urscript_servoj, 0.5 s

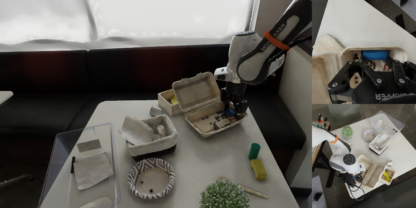R joints -50 40 20 -118 -29 154 -74, 507 -268 29, 0 0 -100, -90 43 0, 60. Camera 275 467 581, 56 -61 -56, -77 -64 -8
servoj([-0.8701, 0.7009, 0.3459, -2.0546, -0.5016, 2.6867, -1.2854])
rq_move(82)

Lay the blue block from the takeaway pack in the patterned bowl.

servoj([-0.8931, 0.4711, 0.4706, -2.1756, -0.3767, 2.5820, -1.1413])
rq_move(198)
